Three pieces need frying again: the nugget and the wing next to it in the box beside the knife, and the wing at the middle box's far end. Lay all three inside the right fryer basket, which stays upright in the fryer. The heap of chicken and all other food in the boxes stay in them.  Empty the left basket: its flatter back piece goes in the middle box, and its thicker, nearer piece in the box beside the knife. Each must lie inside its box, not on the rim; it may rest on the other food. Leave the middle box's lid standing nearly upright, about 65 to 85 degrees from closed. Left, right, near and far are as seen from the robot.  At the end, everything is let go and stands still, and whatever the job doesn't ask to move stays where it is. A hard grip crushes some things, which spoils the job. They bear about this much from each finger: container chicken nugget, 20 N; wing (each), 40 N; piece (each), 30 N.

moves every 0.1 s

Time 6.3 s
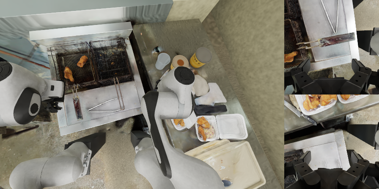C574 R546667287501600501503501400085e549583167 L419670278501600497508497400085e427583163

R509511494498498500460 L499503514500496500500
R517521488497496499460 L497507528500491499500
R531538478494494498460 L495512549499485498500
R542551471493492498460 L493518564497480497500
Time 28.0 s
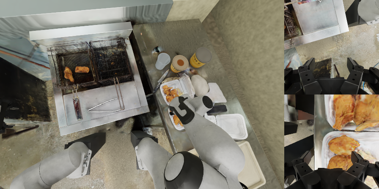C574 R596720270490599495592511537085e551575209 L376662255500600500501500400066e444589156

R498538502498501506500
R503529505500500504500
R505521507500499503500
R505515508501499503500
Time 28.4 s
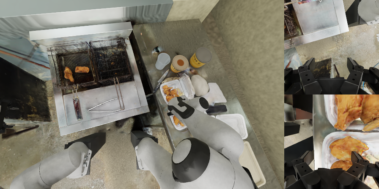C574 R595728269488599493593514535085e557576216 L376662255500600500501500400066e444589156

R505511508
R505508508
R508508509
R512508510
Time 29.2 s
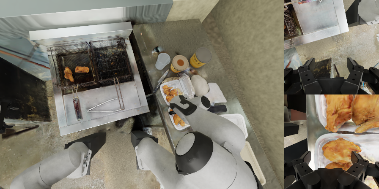C574 R599729272488599494592514535085e560577220 L376662255500600500501500400066e444589156

R518513510
R518513510
R517512509
R515510507
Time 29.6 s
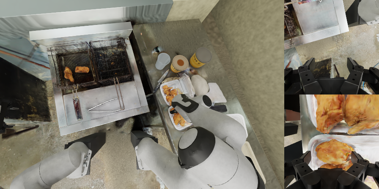C574 R603730273487599494592514536085e562578223 L376662255500600500501500400066e444589156

R512509506
R509508504
R507508503
R506507503
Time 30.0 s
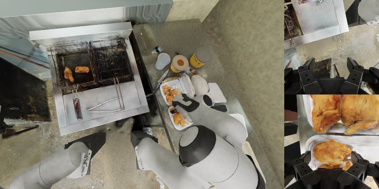C574 R604731274487599494592514536085e563579224 L376662255500600500501500400066e444589156

R506507503
R506507503
R504505502
R502503502
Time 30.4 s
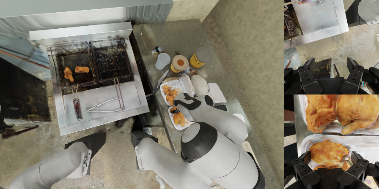C574 R605733274486599494592515536085e565580226 L376662255500600500501500400066e444589156

hold
R498499501
R498498501
R498498500
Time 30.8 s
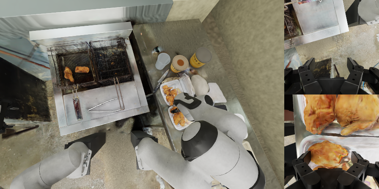C574 R605733275485599494592516537085e565580226 L376662255500600500501500400066e444589156

R499498500
R499498499
R499498499
R499498499
R499498499
R499498499
R497491499
R494484498
R483481493
R472480487
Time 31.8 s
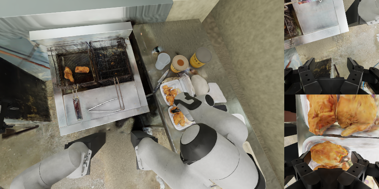C574 R604730275486599495592515537085e564579224 L376662255500600500501500400066e444589156

R469488485
R470495485
R479502489
R487507494
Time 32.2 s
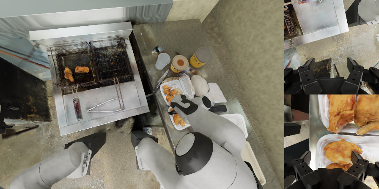C574 R598729271485599494591516538085e559577219 L376662255500600500501500400066e444589156

R493508498
R496508500
R496507501
R496507501
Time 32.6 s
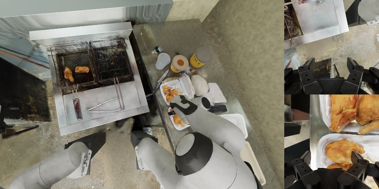C574 R598729271485599495591516537085e559577219 L376662255500600500501500400066e444589156

R496507501
R496507501
R496507501
R496506501
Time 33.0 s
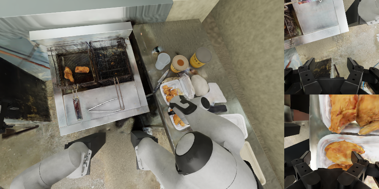C574 R597730271486599495592515537085e559577220 L376662255500600500501500400066e444589156

R497505500
R498504499
R498503499
R498502498
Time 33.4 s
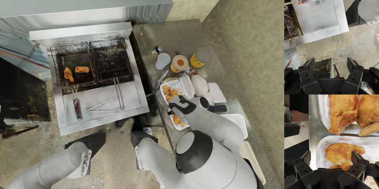C574 R597731272486599495592515536085e560577221 L376662255500600500501500400066e444589156

R498501498
R499501498
R499501499
hold
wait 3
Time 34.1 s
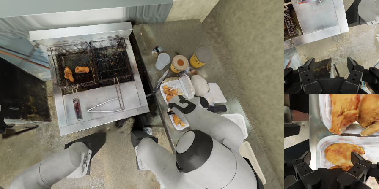C574 R597731271486599494592515536085e560578221 L376662255500600500501500400066e444589156

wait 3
R504500501
R508501503
R512502504
R515502506
R518503507
R519502507
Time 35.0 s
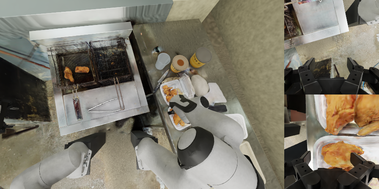C574 R598732272485599494592516535085e562578223 L376662255500600500501500400066e444589156

R518501507
R517500507
R515499506
R513497505
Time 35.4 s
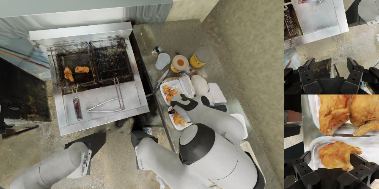C574 R600733273485599493592517534085e563579225 L376662255500600500501500400066e444589156

R513497504
R513497504
R512497504
R512497504
R511497503
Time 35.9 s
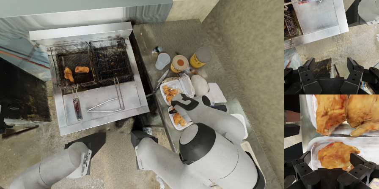C574 R601733273485599494592516535085e564579225 L376662255500600500501500400066e444589156

R508498502
R504499500
hold
hold
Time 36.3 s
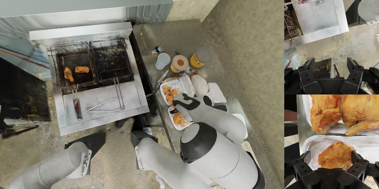C574 R603733274485599494592516536085e565579226 L376662255500600500501500400066e444589156

R499498500
R499498500
R499498500
R499498500
R499498500
R499498500
R499498500
R499498500
R502499501
R505499503
R506499503
R508498503
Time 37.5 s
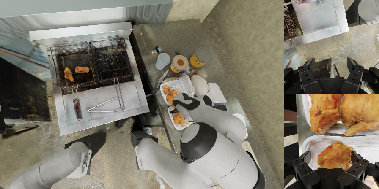C574 R604733274486599494592515537085e565579225 L376662255500600500501500400066e444589156

R506499502
R505500501
R503501501
R502501500
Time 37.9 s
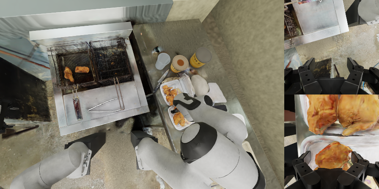C574 R605732275486599495592515537085e565579225 L376662255500600500501500400066e444589156

R502501500
R502501500
R502501500
R502501500
R501502500
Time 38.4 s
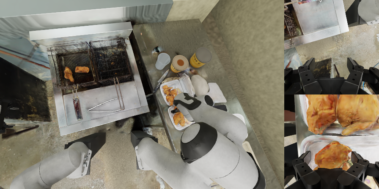C574 R605732275486599495592515536085e565579225 L376662255500600500501500400066e444589156

R501502500
R500502500
hold
hold
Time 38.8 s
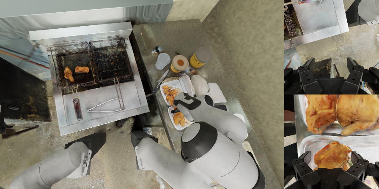C574 R605732275485599494592516536085e565580226 L376662255500600500501500400066e444589156

hold
hold
hold
R500500500500500500460
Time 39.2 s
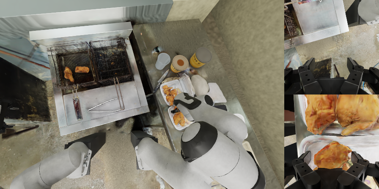C574 R605733275485599494592516536083e565580226 L376662255500600500501500400066e444589156

R500500500500500500460
R500500500500500500460
R500500500500500500460
R499500499500500500466
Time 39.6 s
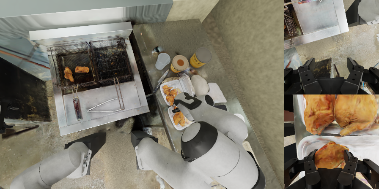C574 R606732275486599494592516536051e565580226 L376662255500600500501500400066e444589156

R498501498500500500475
R497503498500500500482
R497506498500500500485
R497506498500500500486
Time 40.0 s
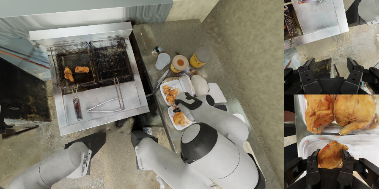C574 R606731275485599494592516536044e564579225 L376662255500600500501500400066e444589156

R497506498500500500486
R497506499
R497506499
R497506499
R497506499
R496500499
R496493498
R494483498
R493474498499500500487
R491465497499500500489
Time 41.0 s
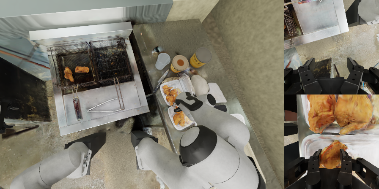C574 R606727275485599494591516537035e563578222 L376662255500600500501500400066e444589156

R490459496500501500492
R490463496
R491468496
R492477496
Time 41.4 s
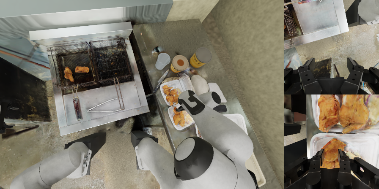C574 R605718275485599494591517538030e558576216 L376662255500600500501500400066e444589156

R493484495
R493490495
R500500500500500500500
R500500500
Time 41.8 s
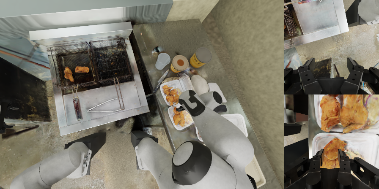C574 R605716275485599494591517538030e556576213 L376662255500600500501500400066e444589156

hold
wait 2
R497505497505500488530
R495510494510500476530
R490514492514500468527
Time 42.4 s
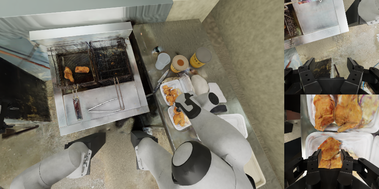C574 R607719276498600497592503539046e555576213 L376662255500600500501500400066e444589156

R481514488516501465518
R481514489513501475510
R488514490510502485500e498502515
R495518493508503493500e521504517
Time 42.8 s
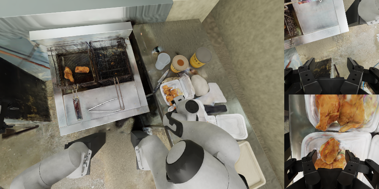C574 R604723273523597506588476541060e553576214 L376662255500600500501500400066e444589156

R498521497506503498500e542507514
R499523502505503501500e551509509
R499522509505503503500e554510506
R499519512504503504500
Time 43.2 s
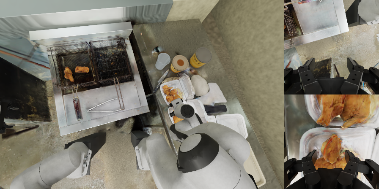C574 R605728271526596509588472539060e561577217 L376662255500600500501500400066e444589156

R499515511503502504500
R498509509502502503500
R497505507
R496503505501501501464
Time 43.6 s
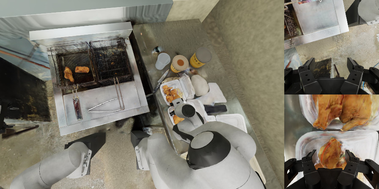C574 R606731273524597510589474538058e568578218 L376662255500600500501500400066e444589156

R495501503501501500464
R496501502501501500468
R497501502500501500476
R498501501500501500485
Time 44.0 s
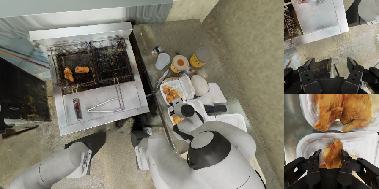C574 R605731273525596510589473538039e568579218 L376662255500600500501500400066e444589156

R498501501500501501485
R498501501500500501485
hold
hold
hold
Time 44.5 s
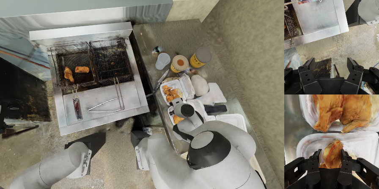C574 R605731273525596510589473537038e568579218 L376662255500600500501500400066e444589156

hold
hold
hold
hold
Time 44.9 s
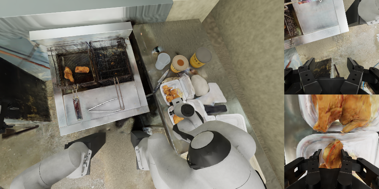C574 R605731274524596510589474537038e568579218 L376662255500600500501500400066e444589156

hold
hold
hold
hold
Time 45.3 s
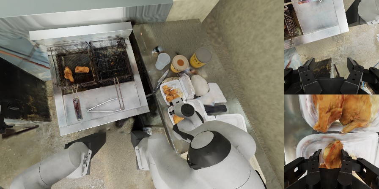C574 R605731274524596510589474537038e568579218 L376662255500600500501500400066e444589156

R498500499
R498500499
R498500499
R498500499
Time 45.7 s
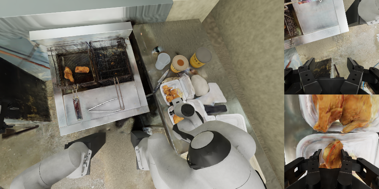C574 R605731274524596510589474538038e568579218 L376662255500600500501500400066e444589156

R498500499
R498500499
R497495499
R496489499
R495483498
R494478497
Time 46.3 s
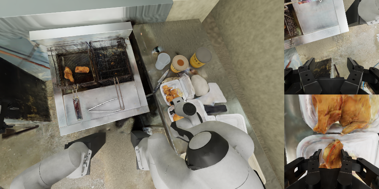C574 R604730274521597509590477537038e565578218 L376662255500600500501500400066e444589156

R494469495500500499490
R494462493499499500490
R494456493499499500490e432490455
R494451493499499502490e438492444
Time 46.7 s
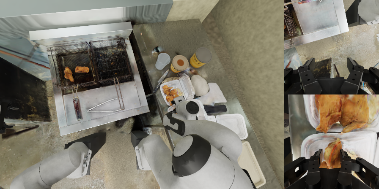C574 R603726273517598506591482537036e555576216 L376662255500600500501500400066e444589156

R493453495e448494442
R492458498501499502490
R494468498
R496477497
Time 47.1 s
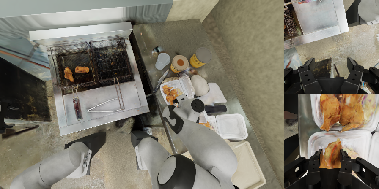C574 R602717273514599505591485539035e546575206 L376662255500600500501500400066e444589156

R498483497
R499486497
R499488498
R500488499
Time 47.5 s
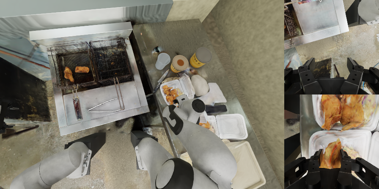C574 R601716273514599504591486539035e545575204 L376662255500600500501500400066e444589156

R500488499
R500488500
R500489500
R500491500
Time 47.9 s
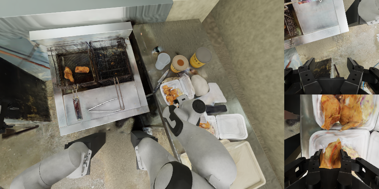C574 R601715273514599506591485538035e544575202 L376662255500600500501500400066e444589156

R500494500
R500497500
hold
hold
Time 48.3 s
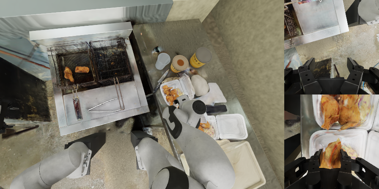C574 R601713272515599507591483538035e542575199 L376662255500600500501500400066e444589156

R500502501
R500502501
R500502501
R500502501
R500502501
R500502501
R500502501
R496489502
R491476503500501501490
R481456508500501502490
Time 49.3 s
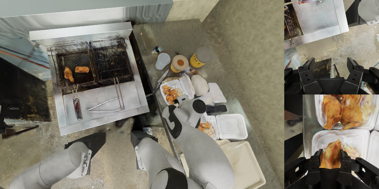C574 R600713272514599505591485538035e541575199 L376662255500600500501500400066e444589156

R474440513
R462442525501501500490
R452452533
R445469541501502500490
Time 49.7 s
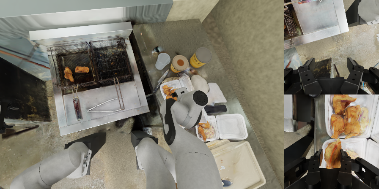C574 R588697280511599505592488537035e534578186 L376662255500600500501500400066e444589156

R442483544
R443490547499503501490
R445494549499503501490
R446496552498503502490
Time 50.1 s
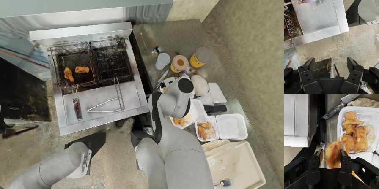C574 R569694293511599506593488535035e534577188 L376662255500600500501500400066e444589156

R445497554498503503490
R445498555498503503490
R444498556498503503490
R443498556497503503490
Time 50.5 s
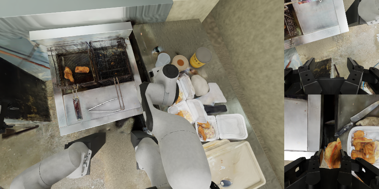C574 R554692305509599506594489534035e536576197 L376662255500600500501500400066e444589156

R442499555497503503490
R442499555498502502490
R442500555498502502490
R443500554498502501490
